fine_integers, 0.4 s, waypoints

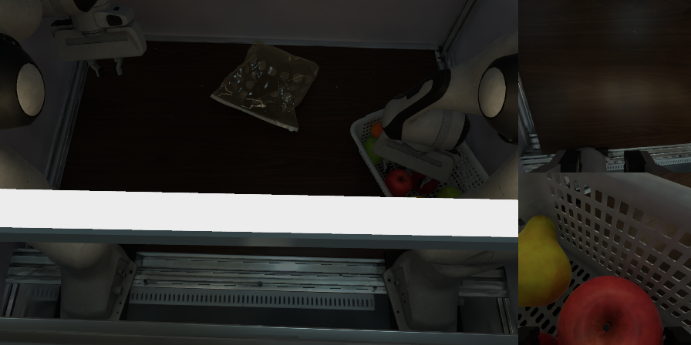R 252 -370 68, -42 14 -90, 46 88 -8, 78. L 401 376 273, -46 -12 -88, 4 -99 12, 27. Camera -298 19 1150, 45 -1 -89, 3 -100 2
25163,-37047,6757,-6611,-25996,-398,7800,40060,37628,27260,29296,109,-7154,2702

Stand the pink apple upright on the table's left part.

24825,-36559,6124,-6631,-26156,-575,7800,40062,37628,27264,29300,118,-7134,2735
